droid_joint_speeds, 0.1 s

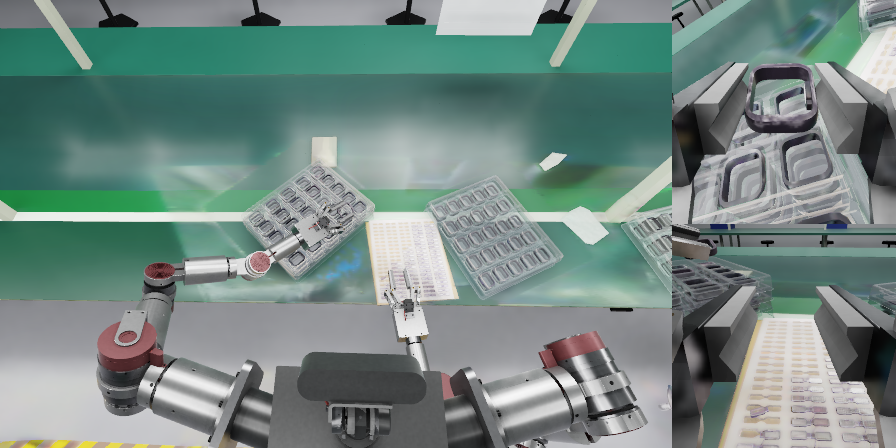R joints 94 -95 -139 -98 -75 60 74, 364 -132 133, 98 14 -11, 14 -99 -1, 33. L joints 33 64 2 -75 40 26 -94, 581 33 143, 68 -67 -28, -73 -59 -35, 38. Camera -80 20 1209, 50 3 -87, 3 -100 -2

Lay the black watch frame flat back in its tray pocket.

[0.00, 0.00, 0.00, 0.00, 0.00, 0.00, 0.00, 0.58, -0.11, -0.08, -0.15, 0.51, -0.56, -0.73, -0.38, 1.00]
